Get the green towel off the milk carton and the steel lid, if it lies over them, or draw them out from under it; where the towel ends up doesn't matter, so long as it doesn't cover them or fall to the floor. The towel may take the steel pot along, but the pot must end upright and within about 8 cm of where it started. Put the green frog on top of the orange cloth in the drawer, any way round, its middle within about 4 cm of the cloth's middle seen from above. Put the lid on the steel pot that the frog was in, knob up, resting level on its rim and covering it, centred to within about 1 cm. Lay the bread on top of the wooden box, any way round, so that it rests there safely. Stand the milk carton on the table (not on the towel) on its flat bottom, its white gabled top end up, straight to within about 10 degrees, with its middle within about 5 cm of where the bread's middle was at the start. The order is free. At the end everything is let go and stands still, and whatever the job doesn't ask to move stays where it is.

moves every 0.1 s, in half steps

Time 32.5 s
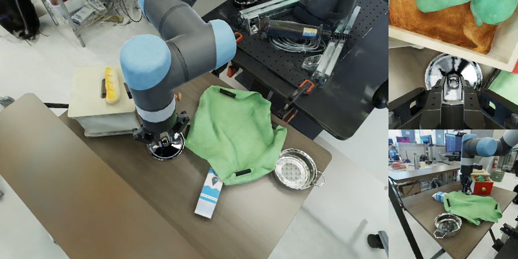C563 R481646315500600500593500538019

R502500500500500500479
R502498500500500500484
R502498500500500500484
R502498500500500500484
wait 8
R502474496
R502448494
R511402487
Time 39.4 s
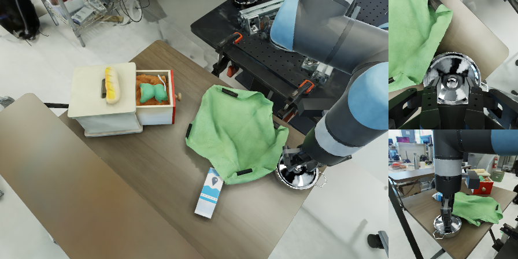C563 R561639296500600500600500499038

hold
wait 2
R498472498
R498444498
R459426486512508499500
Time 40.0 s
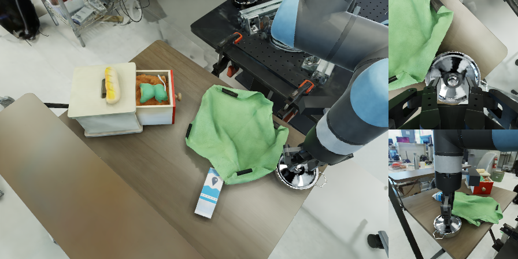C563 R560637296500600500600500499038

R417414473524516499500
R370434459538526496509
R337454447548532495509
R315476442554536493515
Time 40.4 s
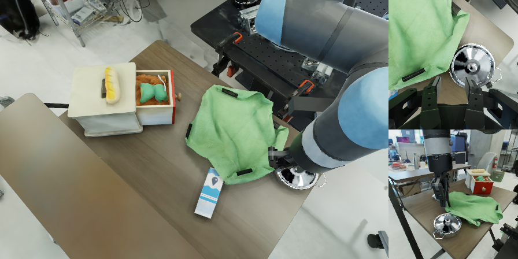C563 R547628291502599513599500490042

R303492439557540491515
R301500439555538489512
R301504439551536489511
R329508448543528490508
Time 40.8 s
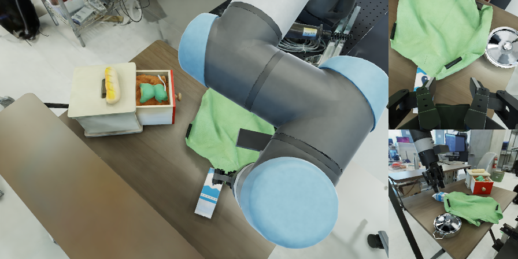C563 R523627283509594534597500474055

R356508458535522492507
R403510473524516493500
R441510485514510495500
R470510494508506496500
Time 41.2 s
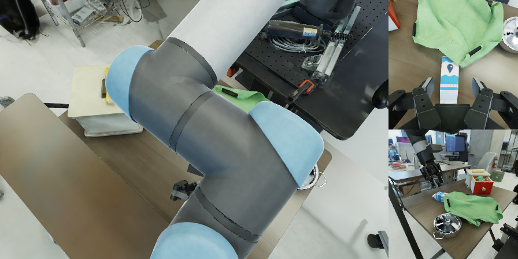C563 R509627279515589543594500467060

R486510497
R494510500
R498508500
R500508500
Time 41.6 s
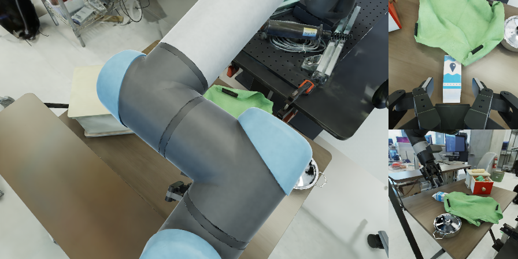C563 R508627278516588544594500466060

R502506500
R502504500
hold
hold
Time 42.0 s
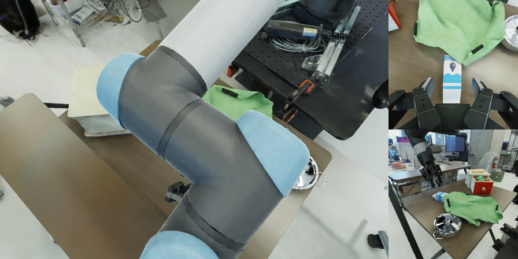C563 R508628278516588545594500466060

hold
R504522508
R505544518
R507564524
R506576528500502502500
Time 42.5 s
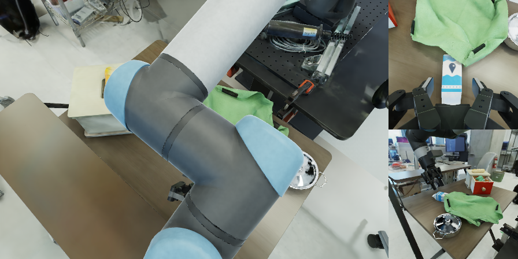C563 R508633280516588545594500466060

R505574526
R503570522
R503560518
R501554514
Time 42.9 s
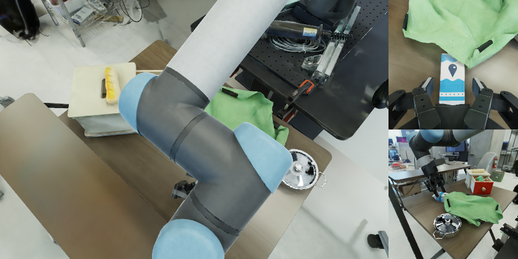C563 R509642283516588545594501465060

R501540510
R500526508
R500516504
R500508504
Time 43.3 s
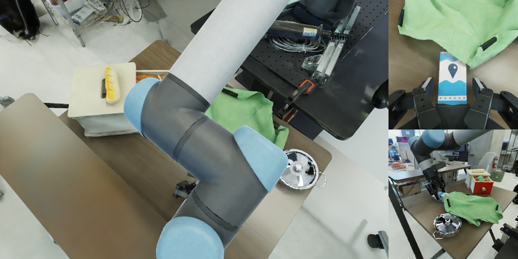C563 R509646283516588544594501465060

R500504502
hold
R500502502500500498460
R500502502500500500460
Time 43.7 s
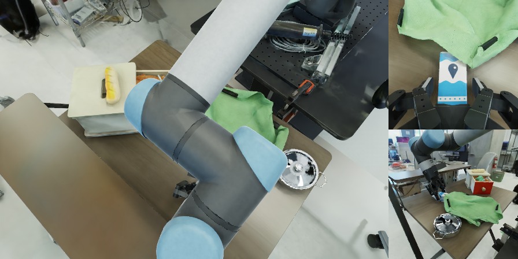C563 R509646284516588544594501465060

R500500500500500500460
R500500500
R500500500500500500460
R500500500500500500464
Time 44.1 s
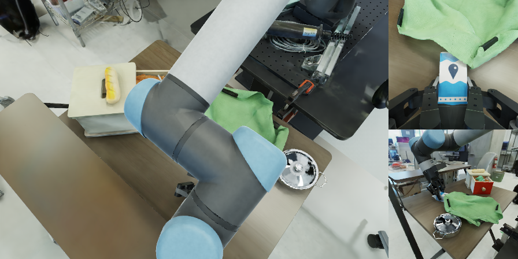C563 R509646284516588544594501465036

R500500500500500500464
R500500500500500500464
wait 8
R498492498
R494486498
R477472487486500505490
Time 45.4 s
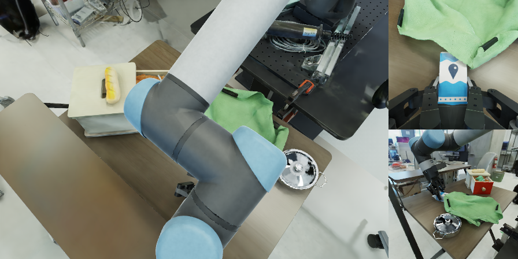C563 R509646284516588544594501465035

R457460476469500510490
R455412475469500510490
R459370482475500509490
R461340520469486508490
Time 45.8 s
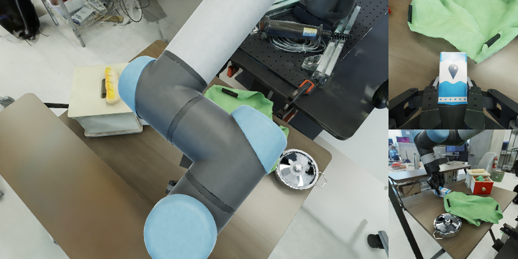C563 R504638282513593535594500465035

R463326556464474508490
R458332600449458509490
R455342634439448511490
R451360660431440510490
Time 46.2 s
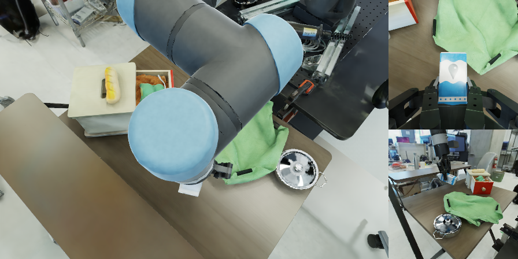C563 R499619291507598518598497479035

R448374675427434512490
R450396680424432506490
R450416680422432498490
R452438678422432490490
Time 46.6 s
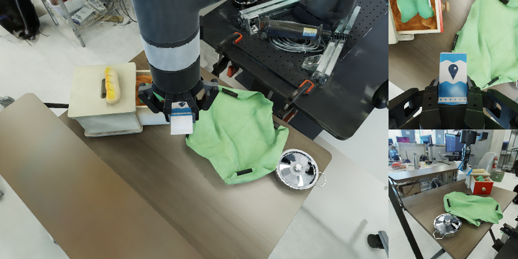C563 R493607313505599489600496508035

R452454678423432484490
R452468678423432480490
R452478680421432478490
R452492678421432476490
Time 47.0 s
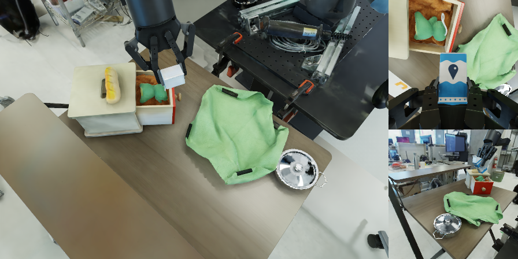C563 R488603332519592466594493534035

R452504678423434474490
R450524684430438470490
R447542689438442467490
R447562691446446463490
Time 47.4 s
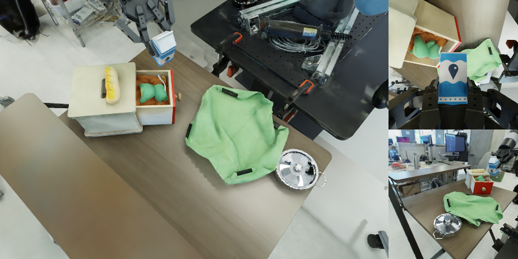C563 R482605354542575449580496560035

R447578693450448461490
R452590674456452462490
R459598654462456466490
R470600614471468474490
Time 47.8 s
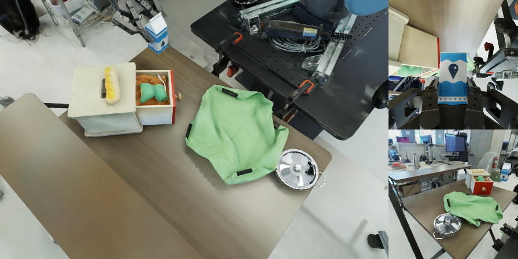C563 R476617378566554448563498578035

R477602581481478483490
R485596549488488491490
R490592528494494496490
R495568514
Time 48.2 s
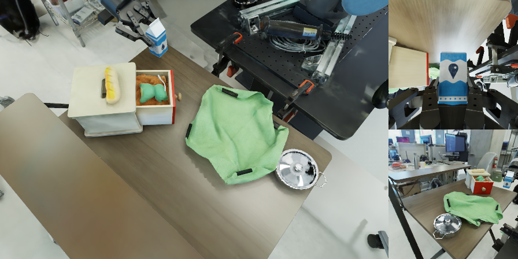C563 R474629385572547449557500582035

R496546508
R496524504
R498512502
R498504500
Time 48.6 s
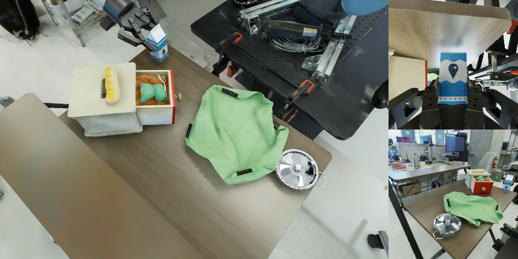C563 R474633386573547450557500582035

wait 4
R498512500
R498524500
R498530500
R500532500
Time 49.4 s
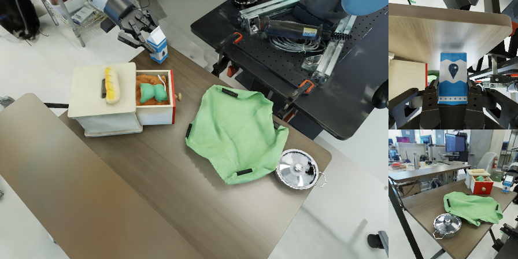C563 R474635386573547450557500582035

R500524500
R500516500
R502510500
R502506500
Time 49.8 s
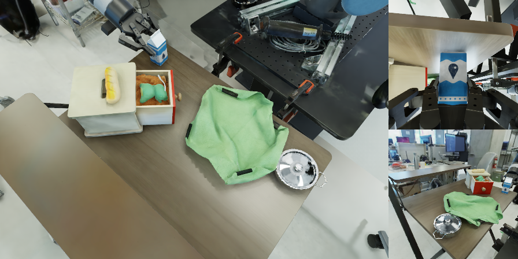C563 R473638386572547450557500582035

hold
hold
R502500500500500500528
R502500500500500500528
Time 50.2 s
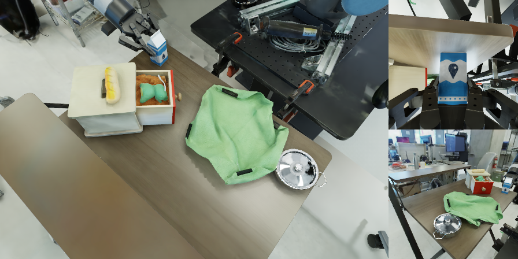C563 R473638386572547450557500582035

R502500500500500500528
R502500500500500500528
R500500500500500500523
R500498500500500500509
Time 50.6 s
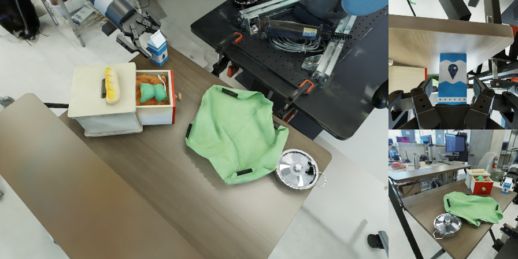C563 R474638386572547450557500582063

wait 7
R485488509
R471478518
R452462533
R438448543
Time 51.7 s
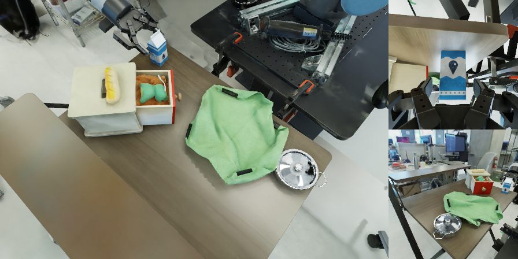C563 R471635388572547450557500582063

R431432548
R427418550
R437420545
R448426537
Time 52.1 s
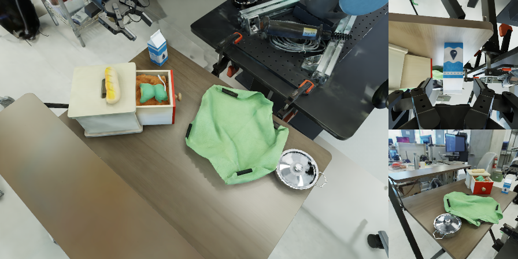C563 R463626393572547450557500582063

R465450526
R479470517
R487486509
R494496504
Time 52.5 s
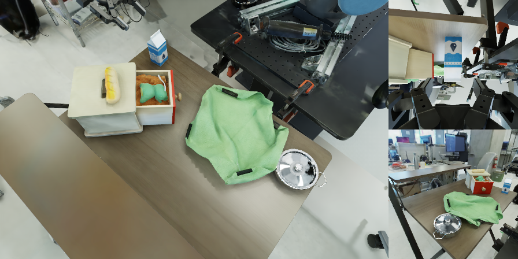C563 R459621396572547450557500582063

hold
hold
hold
hold
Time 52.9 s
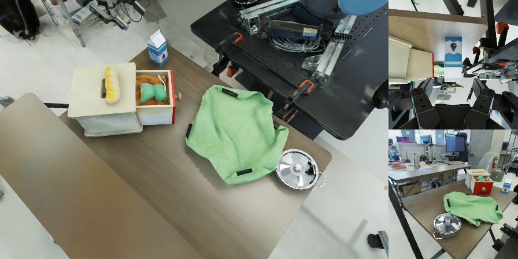C563 R459621396572547450557500582063

hold
hold
hold
hold
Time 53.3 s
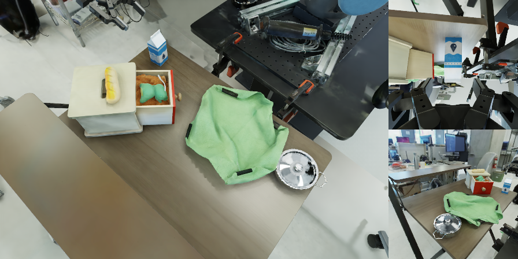C563 R459621396573547450557500582063

hold
hold
hold
hold
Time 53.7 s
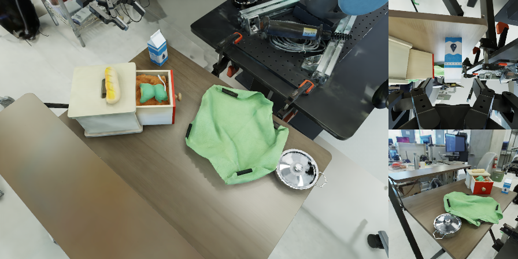C563 R459621396572547450557500582063

hold
hold
hold
hold
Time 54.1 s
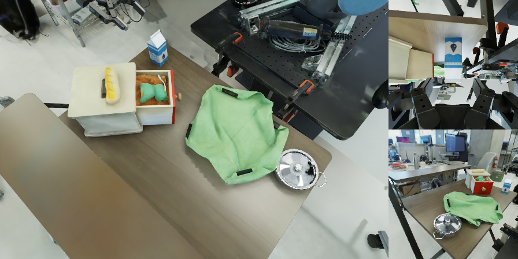C563 R459621396572547450557500582063

done
